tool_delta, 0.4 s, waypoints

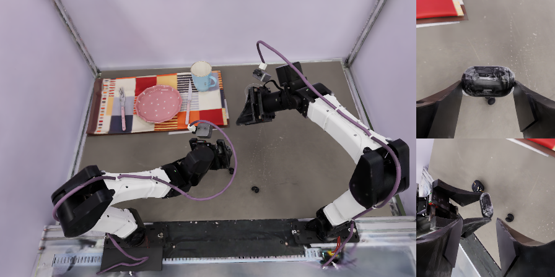R 79 734 485, -79 58 21, 61 67 42, 47. L 3 840 429, 41 42 81, 89 -37 -26, 67. Camera 951, -4 87 50, 100 5 0

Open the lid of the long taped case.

R481503533501496506501 L528533490479518502459
